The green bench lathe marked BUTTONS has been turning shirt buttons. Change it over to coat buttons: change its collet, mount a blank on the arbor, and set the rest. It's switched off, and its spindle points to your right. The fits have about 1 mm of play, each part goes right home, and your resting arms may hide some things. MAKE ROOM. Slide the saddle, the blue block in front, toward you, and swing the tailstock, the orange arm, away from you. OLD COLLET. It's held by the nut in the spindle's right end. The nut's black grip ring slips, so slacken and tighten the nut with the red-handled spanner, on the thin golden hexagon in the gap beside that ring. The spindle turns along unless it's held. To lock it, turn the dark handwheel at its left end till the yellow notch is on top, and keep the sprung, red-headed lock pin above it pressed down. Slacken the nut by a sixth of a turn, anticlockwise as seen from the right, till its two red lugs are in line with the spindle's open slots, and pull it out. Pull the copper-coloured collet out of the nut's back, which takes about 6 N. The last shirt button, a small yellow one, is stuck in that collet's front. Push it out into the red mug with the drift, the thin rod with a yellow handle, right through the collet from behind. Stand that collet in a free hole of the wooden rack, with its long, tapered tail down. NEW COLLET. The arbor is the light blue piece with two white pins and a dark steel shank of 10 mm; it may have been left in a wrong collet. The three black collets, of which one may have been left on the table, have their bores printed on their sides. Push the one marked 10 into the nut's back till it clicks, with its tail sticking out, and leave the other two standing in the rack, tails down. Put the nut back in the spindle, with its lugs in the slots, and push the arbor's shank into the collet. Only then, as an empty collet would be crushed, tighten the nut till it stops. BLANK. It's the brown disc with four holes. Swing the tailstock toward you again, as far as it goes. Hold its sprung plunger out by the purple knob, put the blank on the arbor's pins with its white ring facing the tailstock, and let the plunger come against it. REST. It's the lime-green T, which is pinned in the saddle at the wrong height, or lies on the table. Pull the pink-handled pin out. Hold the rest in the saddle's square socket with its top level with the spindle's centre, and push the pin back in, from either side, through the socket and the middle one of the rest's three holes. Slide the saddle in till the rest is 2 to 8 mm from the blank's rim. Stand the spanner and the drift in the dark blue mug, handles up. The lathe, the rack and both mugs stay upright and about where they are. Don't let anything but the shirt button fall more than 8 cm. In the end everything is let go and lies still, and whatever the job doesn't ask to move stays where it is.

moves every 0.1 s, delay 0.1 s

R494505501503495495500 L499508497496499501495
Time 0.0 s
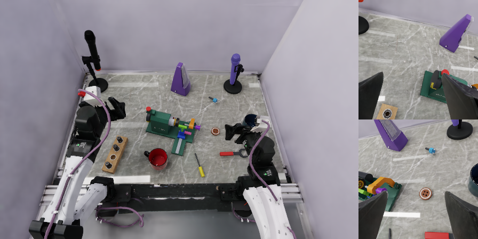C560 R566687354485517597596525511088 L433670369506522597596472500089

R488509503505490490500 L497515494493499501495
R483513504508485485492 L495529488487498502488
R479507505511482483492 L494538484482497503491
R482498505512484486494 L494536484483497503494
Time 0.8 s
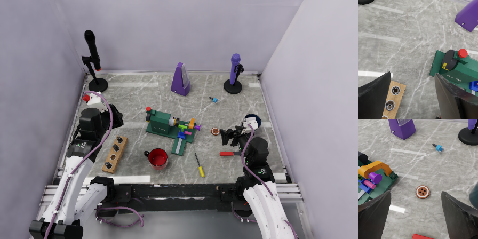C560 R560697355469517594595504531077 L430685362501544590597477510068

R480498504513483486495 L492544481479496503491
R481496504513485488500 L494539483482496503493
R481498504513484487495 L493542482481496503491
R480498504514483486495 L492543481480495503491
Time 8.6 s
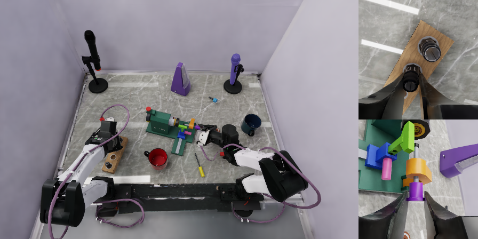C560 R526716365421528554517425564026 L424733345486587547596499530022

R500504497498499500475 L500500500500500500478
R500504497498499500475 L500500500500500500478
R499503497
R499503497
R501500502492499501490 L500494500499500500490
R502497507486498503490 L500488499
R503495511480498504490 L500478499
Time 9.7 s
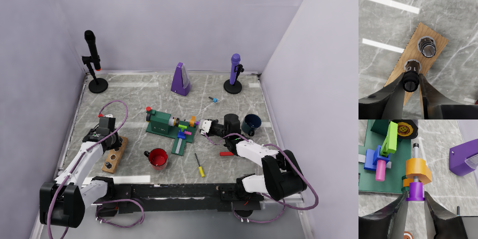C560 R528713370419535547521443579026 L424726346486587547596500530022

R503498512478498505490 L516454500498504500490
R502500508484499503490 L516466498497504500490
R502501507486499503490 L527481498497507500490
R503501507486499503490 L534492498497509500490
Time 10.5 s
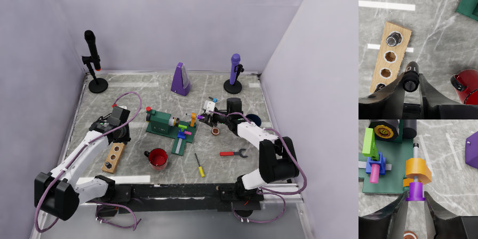C560 R530712378416541535525472593026 L439714348493589545599502512022

R503502508485499503490 L545492511503512498490
R502502506488499503490 L539492511504510498490
R502503506488499503490 L540491513505510497490
R502503506488499503490 L542490513505510497490
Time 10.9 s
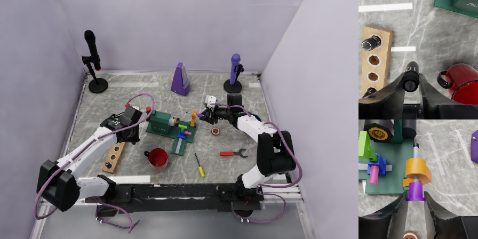C560 R530712380415542530525484595026 L449715349498590544600503499022

R503503508486499504490 L549490515505513496490
R502503506488499503490 L542490513505511496490
R502503505488499503490 L542490513505511496490
R502504506488499503490 L545490512504513496490
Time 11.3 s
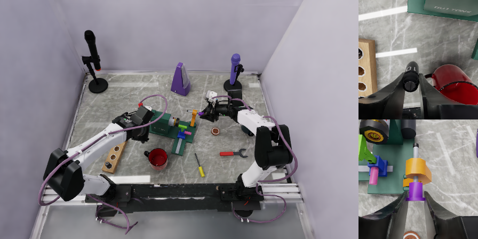C560 R531713383413543525526495597026 L461716351503590544599503487022

R503505508486499504490 L553490513504516496490
R502504505488499503490 L544491511504513496490
R502504506487499503490 L544492506503515495490
R503505507486499503490 L547491504503517495490
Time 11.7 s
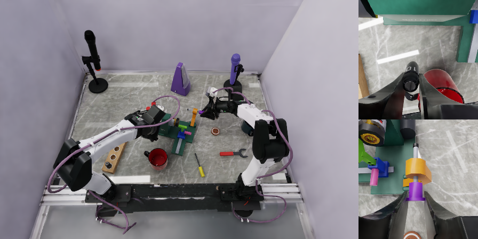C560 R532713386412543520526507596026 L472717354508589544597504476022

R503505508485499504490 L551491503502518495490
R503507509484499505490 L555493498502522495490
R503507510483499505490 L554494492501524495490
R503506507486499504490 L543492491501520495490
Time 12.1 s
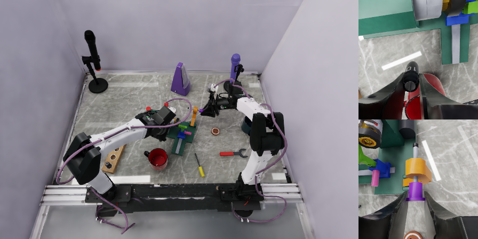C560 R532715389411543514525522594026 L484718354514589542592504460022

R503507508484499505490 L544492487501522494490
R503508509483499505490 L545493483501524494490
R504510511480499506490 L548496476501528494490
R504511511479499506490 L551497470501531494490
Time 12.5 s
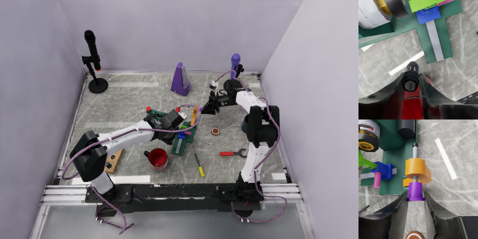C560 R533717393409541507524539589026 L494720350523590538582503443022

R503507506486499505490 L545498465500531494490
R502505504494499502490 L540499462500530494490
R502505504 L529498471500523494490
R502505504 L523503466499522495490
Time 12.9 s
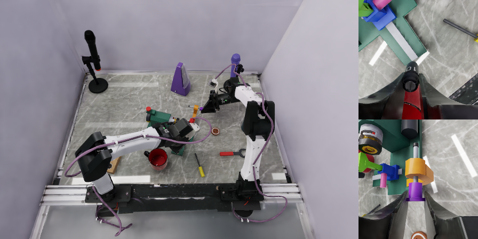C560 R533719394407538500522552582026 L505721341534589531564502423022

R502505504 L517508461499522497490
R502505504 L513507462498520497490
R502505504 L515505458498522496490
R502505504 L515502461498521495490
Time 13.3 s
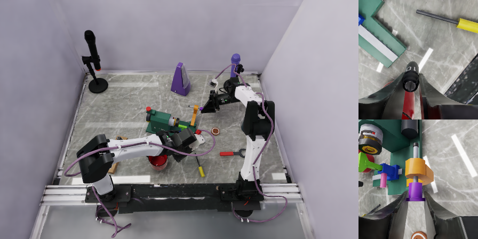C560 R533719394407538500522553582026 L508726331538590523549502413022

R502505504 L514500463499519494490
R501504504 L512502469499516494490
R501505504 L511503477499512494490
R501505504 L509499486499508494490
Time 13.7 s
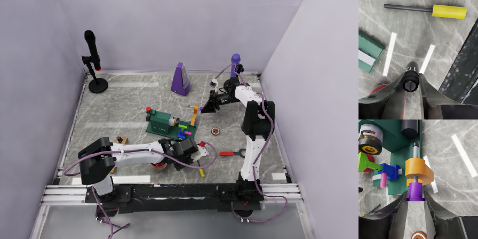C560 R533719394407538500522553582026 L510730323540590517535502406022

R502505504 L509499490499505494490
R502505504 L509501491499505494490
R501504504 L507504491498504495490
R501505504 L506502491498504496490
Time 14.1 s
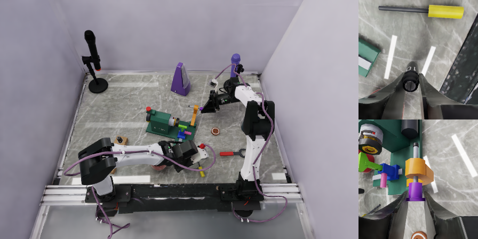C560 R533719394407538500522553582026 L511732322542589517533502406022

R501504504 L507502491498504496490
R502505504 L507504491498504496490
R502505504 L506508490497504497490
R501505504 L505509490497504497490
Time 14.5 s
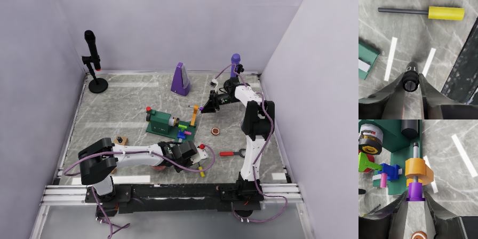C560 R533719394407538500522553582026 L511733322543589517533502406022

R501505504 L505506490497504498490
R501505504 L505502490498504497490
R502504504 L505501490497504497490
R502504504 L504501490497504498490
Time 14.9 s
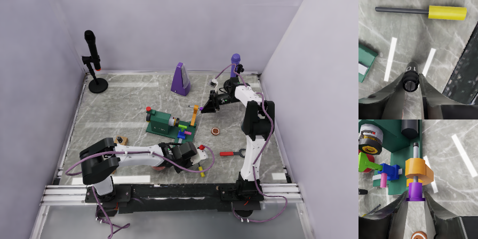C560 R533719394407538500522553582026 L511735322544588517533502406022

R502505504 L504501490497504498490
R501505504 L503501490497504498490
R501504504 L503501491498504498490
R501504504 L502501492498503499490
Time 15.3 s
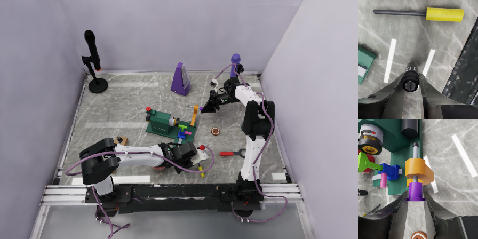C560 R533719394407538500522553582026 L512735322545588516532501405022

R501504504 L500501493
R502505504 L498501495
R502505504 L497501497
R502505504 L497501498
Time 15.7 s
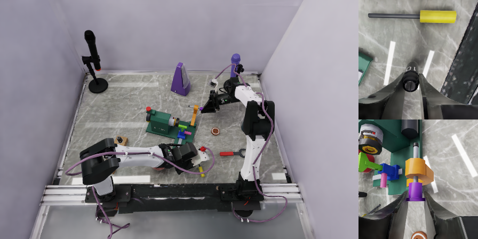C560 R533719394407538500522553582026 L513735320547587514529500404022

R501505504 L497501498
R501505504 L497501498
R501505504 L497501498
R501505504 L497501498
R502505504 L497501498
R502505504 L497501499
R502505504 L497501499
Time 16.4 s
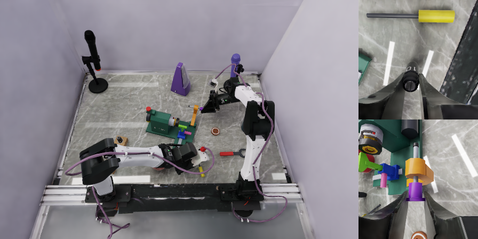C560 R533719394407538500522553582026 L513735320547587514529499404022

R501505504 L497501500
R501505504 L497501500
R501505504 L497501500
R502504504 L497501500
R502505504 L498501500
R502505504 L498501500
R500502502 L498501501500499501526
R500500500 L498501501500499501526
R500500500500500500527 L498501501500499501525
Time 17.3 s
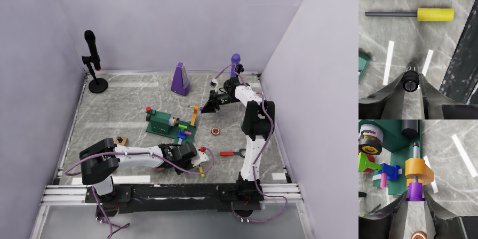C560 R533719394407538500522553582026 L512735319545588513529499404034

R501501501500500500527 L507496504502499497500
R501501501500500500526 L512493506502499495500
L512493506503499495500
L512493506503500495500
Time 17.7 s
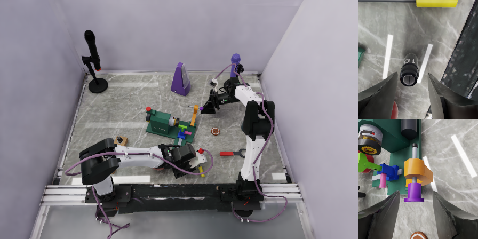C560 R533719394407538500522552582052 L510737318542590511529498404047

L511493506503500495500
L509494505502500496500
L506495504
R501500498 L504496503
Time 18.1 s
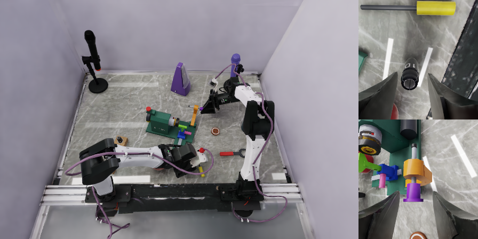C560 R533719394407538501522552582052 L512736319545588512529499404047

R501500498 L503490503
R501500498 L502483503
R506497498 L500471503
R512495499 L496462501500499501500
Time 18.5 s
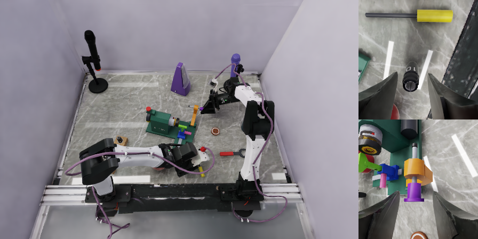C560 R533719394407538500522553582052 L514733320547587513529499404047

R521488499 L486459506495494499500
R529482498 L479461512491490497500
R521470494501500500500 L471470515487486497506
R510461489 L470477516485485497506
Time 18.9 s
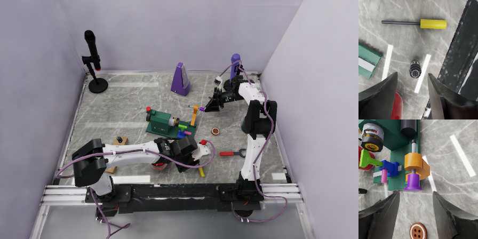C560 R540715396408538502523552583052 L513721323551585515534496406048

R499459485500498499500 L475482510485487497500
R487461476507498497500 L476480509483487495500
R480465467513498495500 L476477511482486492500
R474476457518498493507 L475476513481485491506
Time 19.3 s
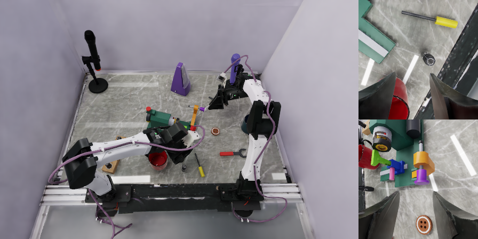C560 R541708393408538501523552582052 L506716329552584513548484414053

R473487460522498492507 L477477512482485491506
R478500472521500492505 L482481506484489492500
R481513479520501492505 L484484504484490493500
R482519482521502492500 L483485504484490492500
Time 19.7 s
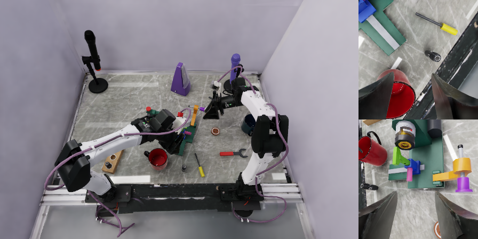C560 R533704377410543503522538590059 L500710336557581512559469425058

R482520482521502493500 L483485505484489492500
R482521484521502494500 L481485508484487491506
R483522489522502495500 L480485510483487490506
R488518497518503496500 L485487506485490491500
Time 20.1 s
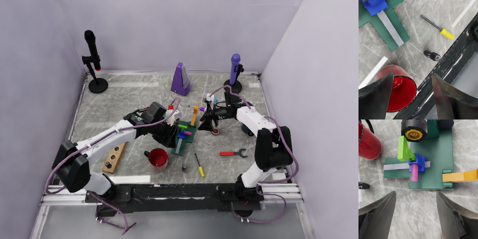C560 R527712368413548507522525594063 L495708341561578511566457438062

R490522498516504496500 L484488507484489490500
R490523500516504497500 L484488507483488489500
R490530495516503497500 L479488512481485488506
R488532493516503497500 L477489515480483488506
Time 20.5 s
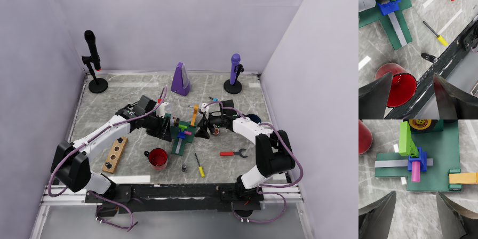C560 R524722363415551512522515596063 L489705347566574512570446454065

R486524501516503499500 L478491514479484487507
R484518507514503500500 L480493513479484487500
R481512514512504501500 L481495514478484486500
R481511514509504501500 L481495515478484486500
